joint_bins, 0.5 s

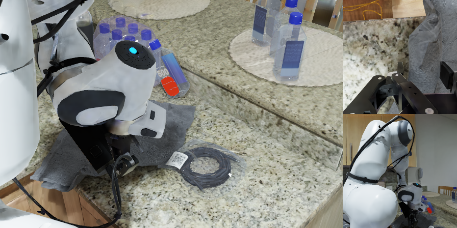R joints 12 13 16 -147 62 167 -13, 411 215 59, 8 31 -95, 30 90 32, 52. Camera -97 -258 701, 69 42 -60, 52 -85 0

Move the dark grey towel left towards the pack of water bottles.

125 128 131 128 127 129 129 42
